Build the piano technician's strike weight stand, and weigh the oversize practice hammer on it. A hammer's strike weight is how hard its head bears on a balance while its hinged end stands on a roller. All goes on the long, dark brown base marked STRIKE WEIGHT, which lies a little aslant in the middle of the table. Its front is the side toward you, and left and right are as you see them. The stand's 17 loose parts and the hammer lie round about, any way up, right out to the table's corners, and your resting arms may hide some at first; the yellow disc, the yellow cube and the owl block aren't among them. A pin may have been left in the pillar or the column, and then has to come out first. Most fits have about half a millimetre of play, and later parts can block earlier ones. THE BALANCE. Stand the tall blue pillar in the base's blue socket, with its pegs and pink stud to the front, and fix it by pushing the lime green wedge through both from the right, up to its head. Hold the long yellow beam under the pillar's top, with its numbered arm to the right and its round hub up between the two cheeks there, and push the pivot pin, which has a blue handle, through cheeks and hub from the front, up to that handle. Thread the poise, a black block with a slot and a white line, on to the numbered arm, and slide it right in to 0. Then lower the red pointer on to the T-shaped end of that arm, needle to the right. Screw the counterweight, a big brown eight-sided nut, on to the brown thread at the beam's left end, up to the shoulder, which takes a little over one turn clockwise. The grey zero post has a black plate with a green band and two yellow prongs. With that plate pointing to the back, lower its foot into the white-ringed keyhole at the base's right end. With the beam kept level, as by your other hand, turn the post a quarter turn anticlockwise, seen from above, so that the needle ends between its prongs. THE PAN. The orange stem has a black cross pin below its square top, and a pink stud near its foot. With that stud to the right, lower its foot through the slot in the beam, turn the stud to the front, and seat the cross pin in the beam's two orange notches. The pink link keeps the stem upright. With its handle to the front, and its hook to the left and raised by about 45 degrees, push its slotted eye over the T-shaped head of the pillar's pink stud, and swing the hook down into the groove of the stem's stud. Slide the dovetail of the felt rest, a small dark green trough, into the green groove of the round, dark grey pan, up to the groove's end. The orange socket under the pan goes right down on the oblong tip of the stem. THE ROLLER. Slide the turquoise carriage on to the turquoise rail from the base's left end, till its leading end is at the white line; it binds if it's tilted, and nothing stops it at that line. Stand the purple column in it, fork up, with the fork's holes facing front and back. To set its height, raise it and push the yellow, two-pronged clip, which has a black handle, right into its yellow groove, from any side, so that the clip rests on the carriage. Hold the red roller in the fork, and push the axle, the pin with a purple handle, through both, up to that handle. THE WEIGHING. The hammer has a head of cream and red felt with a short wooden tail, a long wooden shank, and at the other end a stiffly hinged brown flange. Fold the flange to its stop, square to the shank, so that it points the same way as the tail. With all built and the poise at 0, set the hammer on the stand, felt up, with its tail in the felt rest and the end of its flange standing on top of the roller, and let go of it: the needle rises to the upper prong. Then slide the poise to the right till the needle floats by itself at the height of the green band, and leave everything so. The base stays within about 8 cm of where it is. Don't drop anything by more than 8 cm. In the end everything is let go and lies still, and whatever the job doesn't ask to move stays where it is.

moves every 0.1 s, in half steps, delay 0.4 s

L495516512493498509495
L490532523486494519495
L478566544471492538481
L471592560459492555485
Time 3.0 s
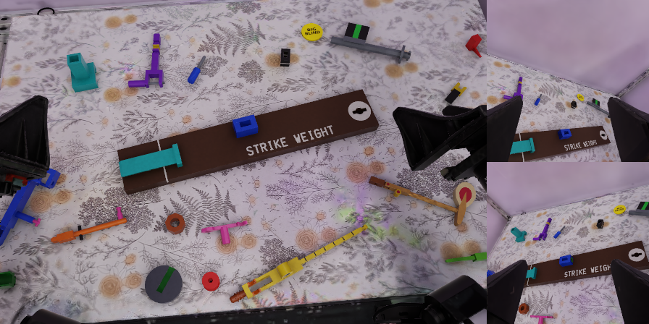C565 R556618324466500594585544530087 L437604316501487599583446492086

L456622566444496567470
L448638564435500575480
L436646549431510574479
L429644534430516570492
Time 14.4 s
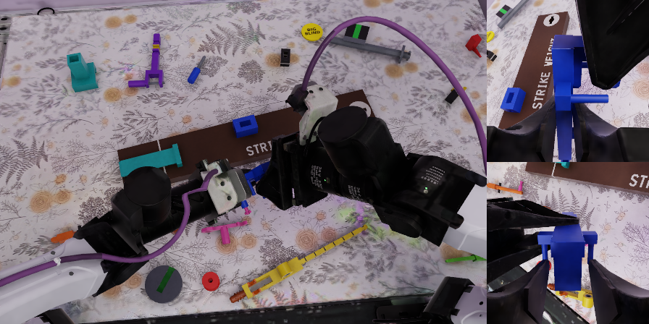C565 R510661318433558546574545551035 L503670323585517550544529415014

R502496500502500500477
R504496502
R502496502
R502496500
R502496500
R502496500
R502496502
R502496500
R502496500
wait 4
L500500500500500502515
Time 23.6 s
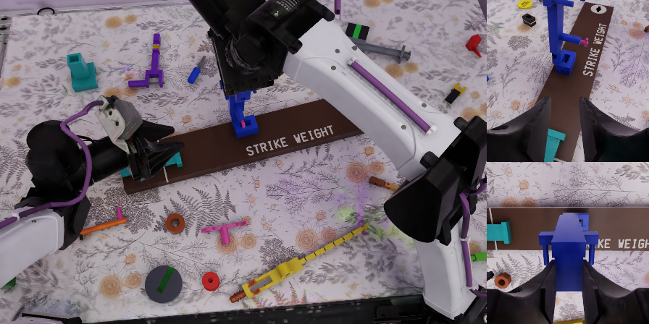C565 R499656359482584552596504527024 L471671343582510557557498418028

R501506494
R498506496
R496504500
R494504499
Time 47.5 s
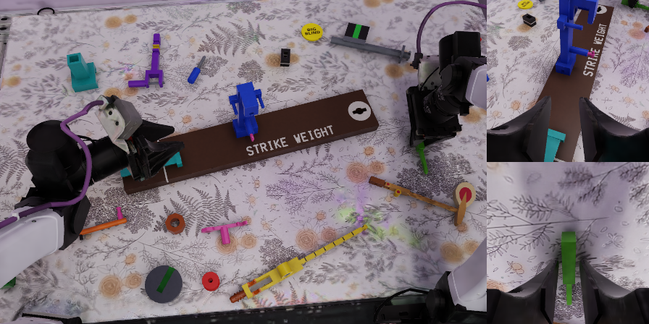C565 R588703357496596527600502507024 L471671343582510557558498418028

R500440526470502495505
R498494496460502497500
R498516472460504495500
R502512478468504493500
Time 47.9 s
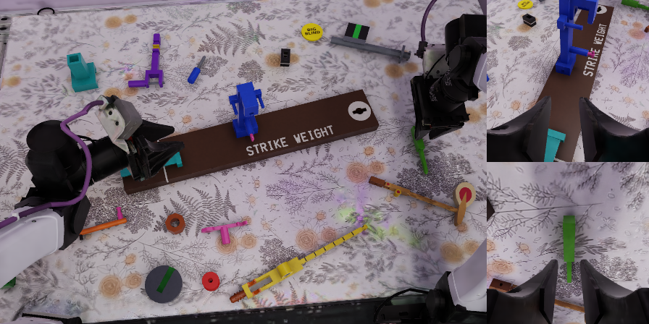C565 R588693359495597524600503507027 L471671343581510557558498418028

R503502492479504492500
R504496496489504493500
R504496496493504493500
R505498494495506494500
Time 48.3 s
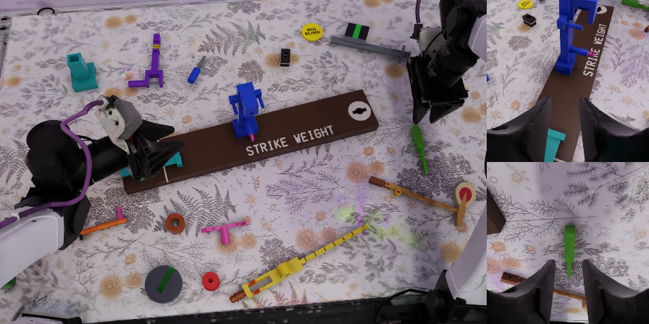C565 R587693363495599510600505508029 L471671343581510557558498418028

R505504494495506494500
R505506494495506494500
R505502494497506494500
R505500492497506494500
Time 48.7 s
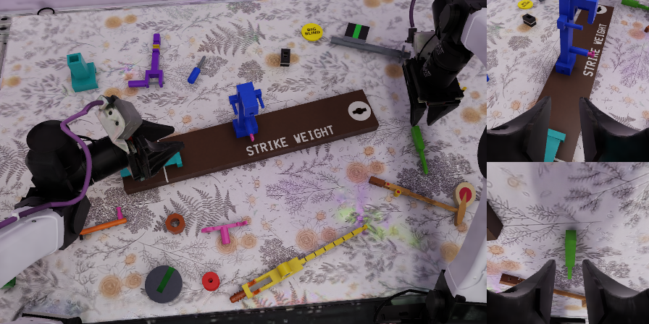C565 R587695364495600505600505508029 L471671343581510557558498418028

R505498492497506494500
R505496494497506494500
R505496494497506494500
R505496494496504496500
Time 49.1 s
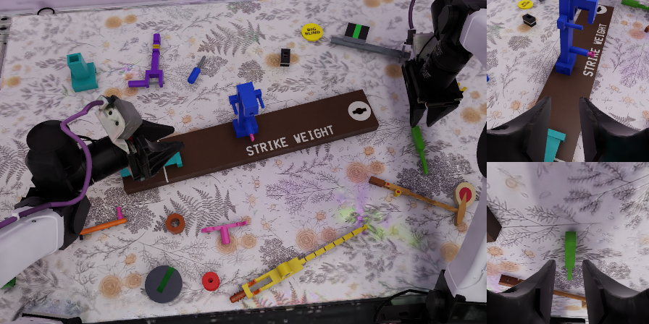C565 R587696364495600504600505508029 L471671343581510557558498418028

R504496496
R502496498
R502496498
R500496500
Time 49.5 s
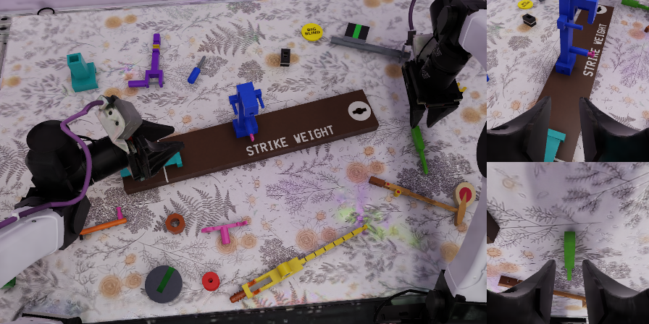C565 R587696363497600504600503507029 L471671343581510557558498418028

hold
R500496504
R500496504
hold
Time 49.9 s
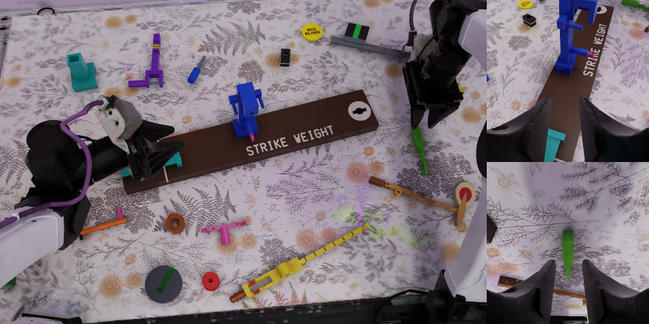C565 R588696363498600503600502506029 L471671343581510557558498418028

hold
hold
hold
R500514500
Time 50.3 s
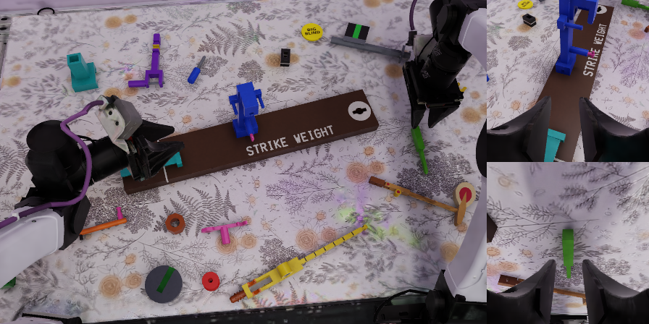C565 R588695363498600503600502506029 L471671343581510557558498418028

R498524498
R498530498
R499536494
R499538494
R498538496
R498536496
R498532496
R498530496
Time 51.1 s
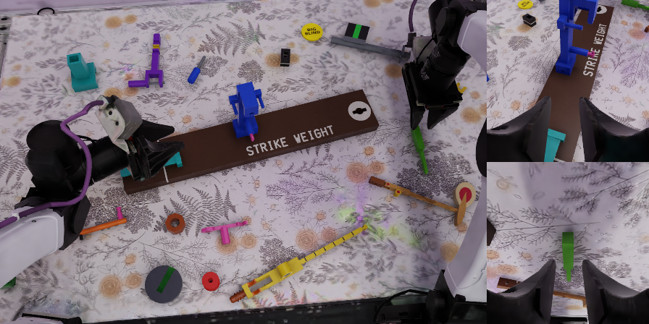C565 R588697363498600503600502506029 L471671343581510557558498418028

R498530496
R499530494
R499526492
R499522494
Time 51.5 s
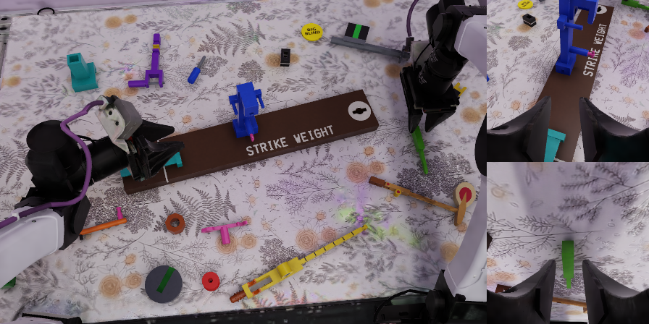C565 R588700363498600503600502506029 L471671343581510557558498418028

R499518494
R499518494
R499518492
R499514494
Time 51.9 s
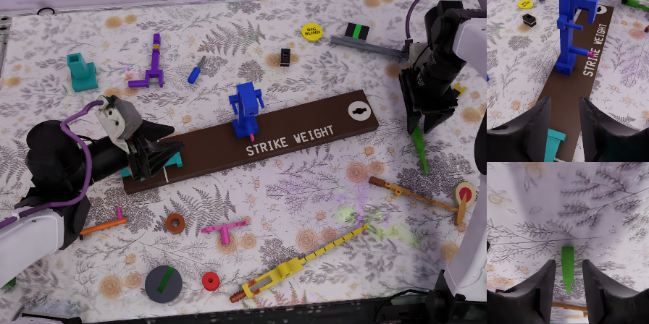C565 R588702363498600503600502506029 L471671343581510557558498418028

R498510496498500500470
R498504500500500500471
R498500500500500500481
R498500500500500500489
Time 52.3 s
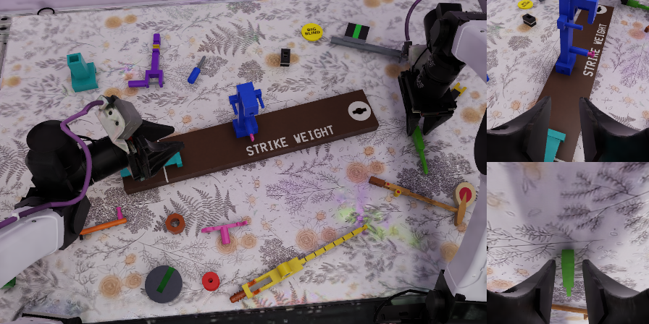C565 R588703362498600503600502506029 L471671343581510557558498418028

R498500500500500500489
R498500500500500500489
hold
hold
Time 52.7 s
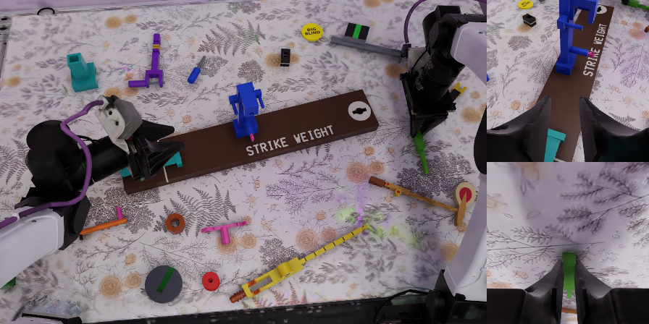C565 R588704362498600502600502506012 L471671343581510557558498418028

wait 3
R500480500
R500460498
R488426501500512500490
R475390506502524500490
R438374517504556500490
R406376516504584502490
R381404510500608502490
R371432507496620504490
R371470511494628505490
R374498517494632505490
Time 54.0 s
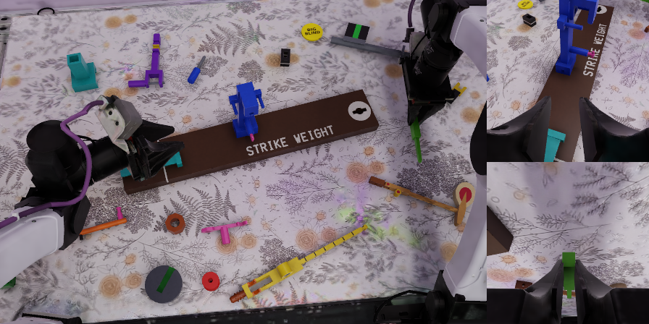C565 R582694365498600504600502494012 L471671343581510557558498418028

R380526522492628503490
R381536526496622504490
R395536529500604502490
R409536528504588502490
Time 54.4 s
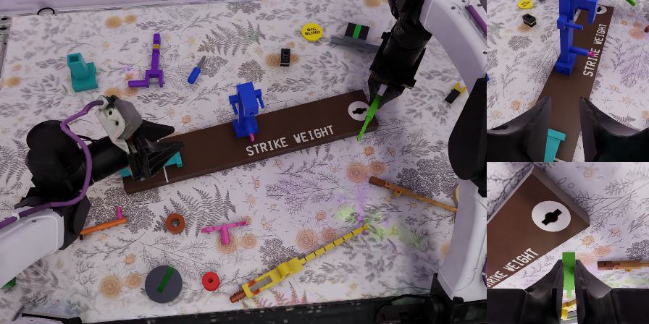C565 R561686367499600506585504447012 L471671343581510557558498418028

R432526522504564502490
R449522514504546502490
R463512505500528500490
R470504497500518500490
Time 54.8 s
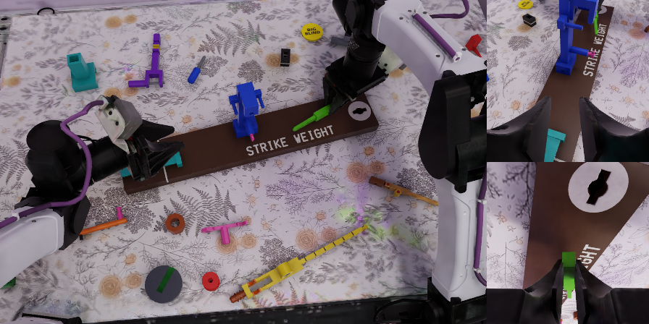C565 R542693367501600501548500412012 L471671343581510557558498418028

R482500498498510500490
R492494501500506500490
R502492504
R504492504
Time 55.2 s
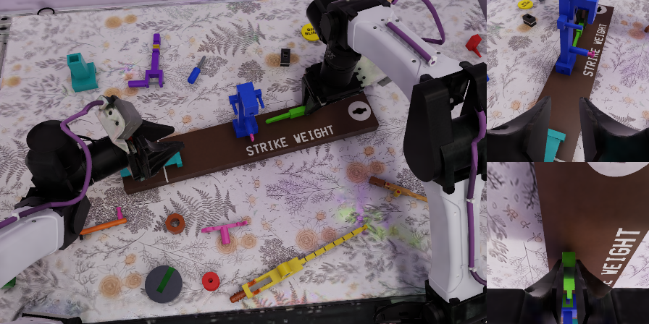C565 R532697368501600502529502404012 L471671343581510557558498418028

R505492506
R505492506
R504492504
R502490504
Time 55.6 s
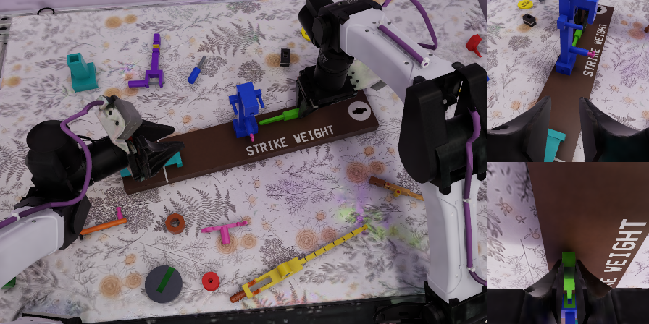C565 R530698367501600502527502404012 L471671343581510557558498418028

R502490502
R502494498
R504500496
R505500494
R502500496
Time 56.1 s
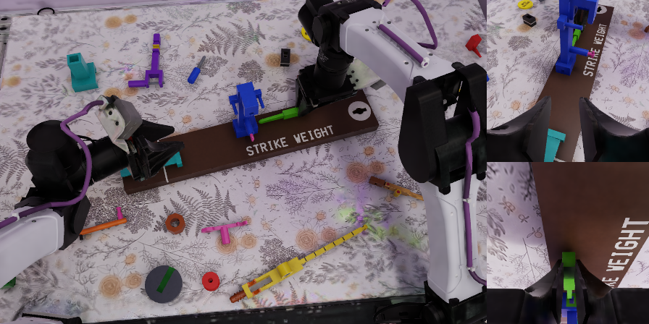C565 R529697368501600503527502404012 L471671343581510557558498418028

hold
hold
hold
hold
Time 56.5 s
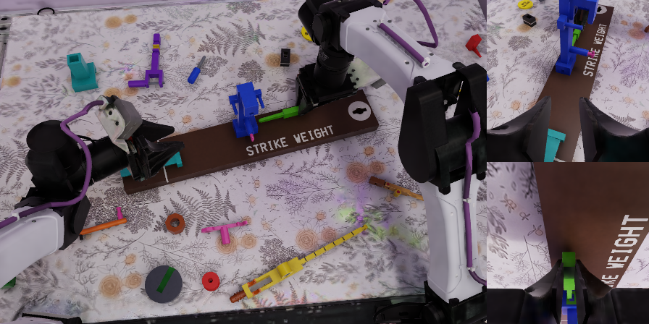C565 R529696368501600502527502404012 L471671343581510557558498418028

R498500498
R496500498
R494500495502502500490
R493500493
R493500493
R495500494
R496498498
R496498498
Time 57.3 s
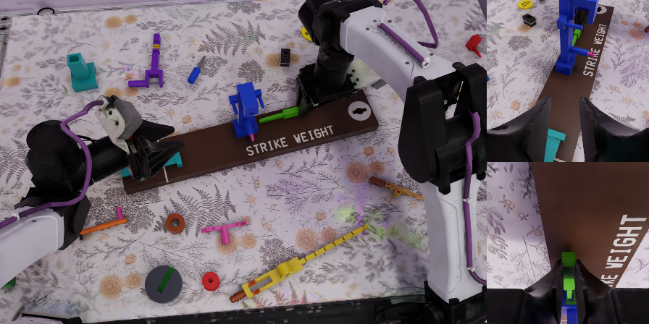C565 R529697368501600502526502403012 L471671343581510557558498418028

R496496498
R496496498
R496494500
R494490501
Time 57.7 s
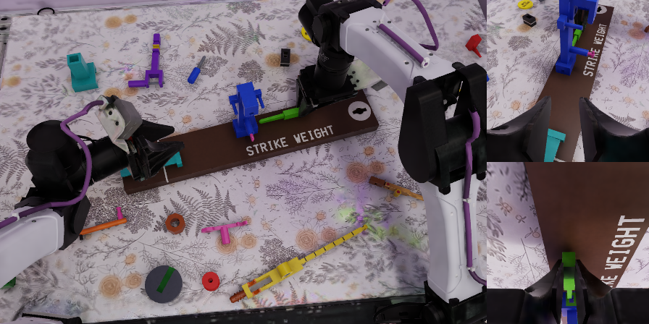C565 R530697367502600501525501403012 L471671343581510557558498418028

R494486503
R496486504
R500486502
R502490502
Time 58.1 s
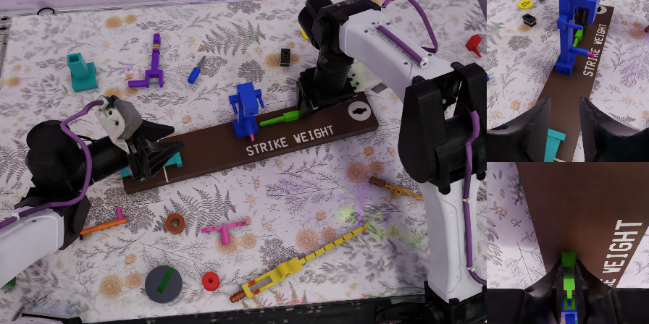C565 R530698367502600501525500403012 L471671343581510557558498418028

R502496502
hold
R502504500
R502504500
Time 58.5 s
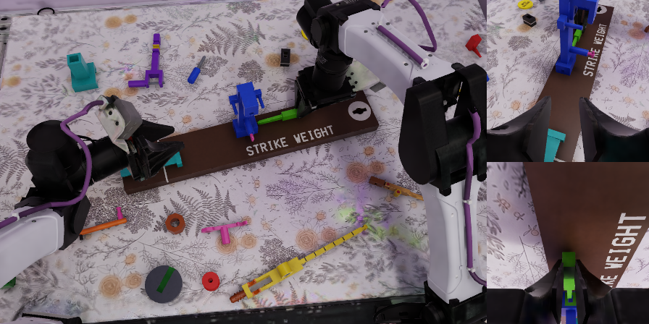C565 R529697367501600502525502403012 L471671343581510557558498418028

R502506498
R500506496
R500506496
R500506496
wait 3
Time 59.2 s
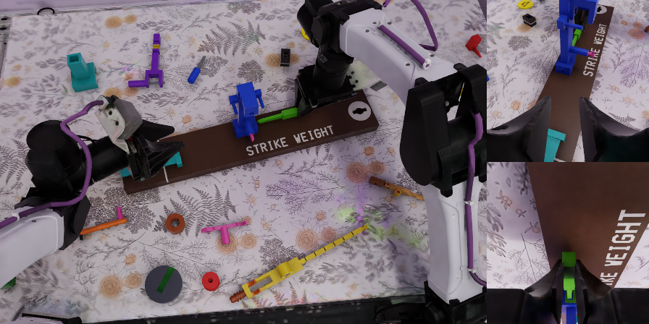C565 R529696367501600503525502403012 L471671343581510557558498418028

hold
R496498500
R494498497
R494498497
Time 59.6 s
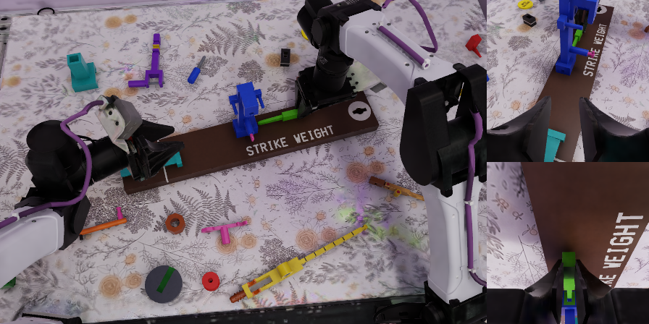C565 R529697366501600502525502403012 L471671343581510557558498418028

R494498499
R496498500
R496496500
R494496499
R492496499
R494496499
R496496500
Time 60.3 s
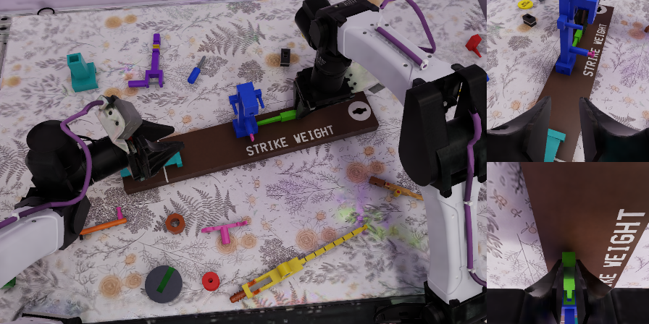C565 R528697366501600502525502403012 L471671343581510557558498418028

R498496502
R500496502
R500496502
R498496502
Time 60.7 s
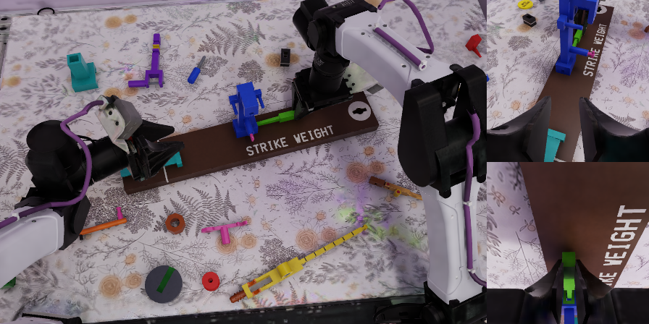C565 R527697366501600502525502403012 L471671343581510557558498418028

R498496502
R500496502
R500496502
R500496502
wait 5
R498502498
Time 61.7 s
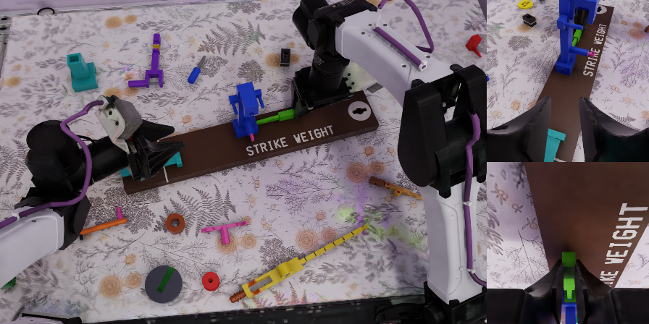C565 R527697366501600503525503403012 L471671343581510557558498418028

R494502497
R494502497
R494502497
R496502500
hold
hold
R498502500
R498502500
R496504500
R498502500
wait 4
R490502497
R482504494
R477504492
R471504491
R471504491
R469504491
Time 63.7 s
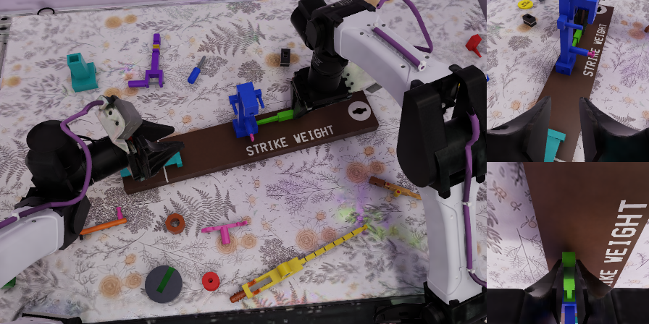C565 R527696366502600503525502403012 L471671343581510557558498418028

R467506491
R465506489496500504490
R471506491495500506490
R473506492495500506490
